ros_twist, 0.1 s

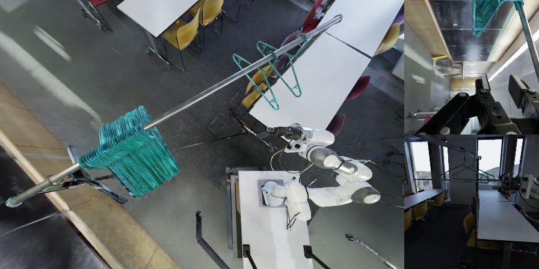R 305 -435 646, 99 -13 2, -2 0 100, 30. Camera 665 -274 1329, 0 -19 -98, -100 -1 0

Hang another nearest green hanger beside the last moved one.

twist: {linear: {x: 0.272, y: 0.104, z: -0.003}, angular: {x: 0.00, y: 0.00, z: 0.00}}
gripper: {position: 0.030}
